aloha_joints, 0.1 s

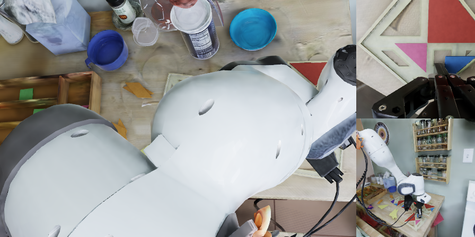R joints -34 16 -6 -138 6 154 6, 366 -324 18, -1 1 -100, 79 61 0, 0. Camera 144 -205 856, 28 24 -93, 7 -97 -23
[-0.595, 0.281, -0.113, -2.415, 0.099, 2.682, 0.109, 0.00]

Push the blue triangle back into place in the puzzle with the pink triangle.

[-0.592, 0.288, -0.116, -2.411, 0.092, 2.691, 0.111, 0.00]
